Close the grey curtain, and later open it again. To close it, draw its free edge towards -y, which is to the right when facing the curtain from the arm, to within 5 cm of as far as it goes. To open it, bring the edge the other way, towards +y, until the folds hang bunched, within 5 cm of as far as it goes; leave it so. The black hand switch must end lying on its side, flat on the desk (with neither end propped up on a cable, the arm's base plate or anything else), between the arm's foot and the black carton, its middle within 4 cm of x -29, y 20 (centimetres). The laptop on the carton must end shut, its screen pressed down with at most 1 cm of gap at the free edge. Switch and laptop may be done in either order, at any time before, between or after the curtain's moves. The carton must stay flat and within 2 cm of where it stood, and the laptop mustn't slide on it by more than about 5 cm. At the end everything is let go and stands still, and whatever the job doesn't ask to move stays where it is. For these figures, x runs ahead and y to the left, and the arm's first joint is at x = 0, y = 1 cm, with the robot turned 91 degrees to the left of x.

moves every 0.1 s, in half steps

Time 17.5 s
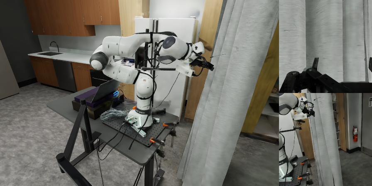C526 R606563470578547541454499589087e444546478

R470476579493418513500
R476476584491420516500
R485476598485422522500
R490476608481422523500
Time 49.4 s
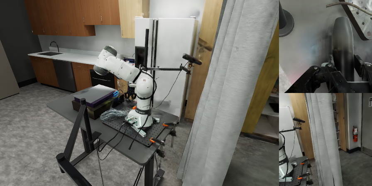C526 R477682569493588452413472460040e440560507

R508516512501500499527
R508516512501500499527
R506516511501500499520
R506512508500498500511
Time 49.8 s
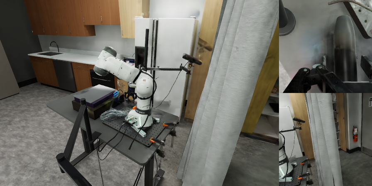C526 R478683570493588453412472461066e439562508

R503508506
hold
hold
R494496497
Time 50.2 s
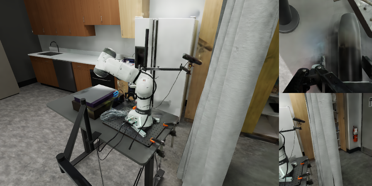C526 R478684571494588453413473460067e439564508

R496494496
R497494497
R499496499
R499496499
R499486499
R499476499
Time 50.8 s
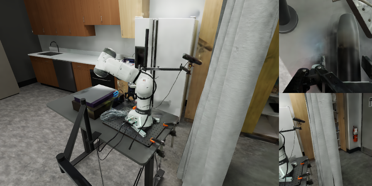C526 R478684570493588453413472460067e439564508

R499446499
R499420499
R497384494500498500520
R494360489500498500520
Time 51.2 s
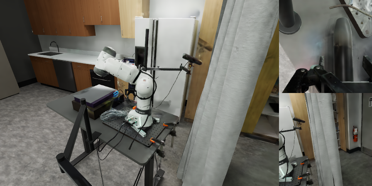C526 R479674573493588453413472459075e439561506

R494360483500500500517
R493372478500504500508e536406446
R493408475e534422458
R495438473497506500500
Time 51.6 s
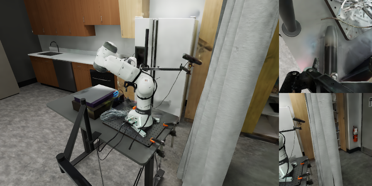C526 R478656573493589455414472458087e442552501

R498466473496506499500
R501484476496504499500
R502494477496504496500
R502496477496504496500
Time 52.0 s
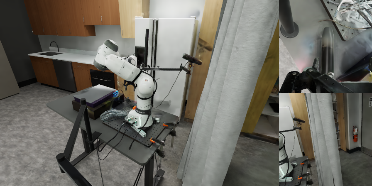C526 R478653573492589454414471458087e443550500

R501496479496504496500
R502496480498504496500
R499496483
R500496489
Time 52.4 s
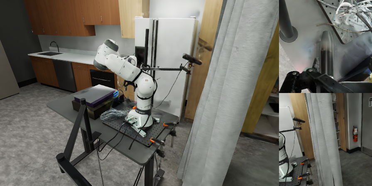C526 R478653570493588453413471460087e444549499

R500498497
hold
R503502506
R503502506
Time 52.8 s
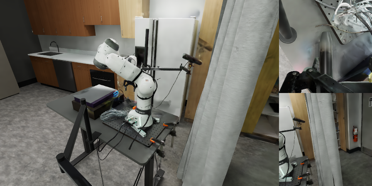C526 R478652570493588453413472460087e445547498

R502502504
hold
hold
hold
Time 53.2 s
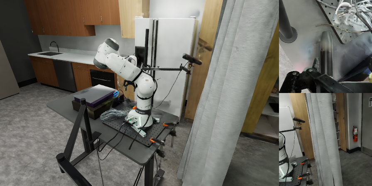C526 R478652570493588454413472460087e445547498

hold
hold
hold
hold
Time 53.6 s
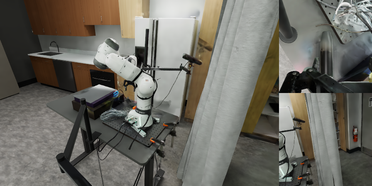C526 R478652570493588454413472460087e445547498

hold
hold
hold
hold
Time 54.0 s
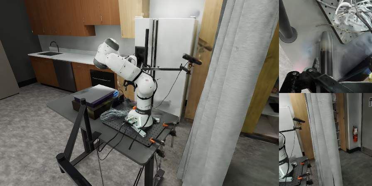C526 R478652570493588454413472460087e445547498

done
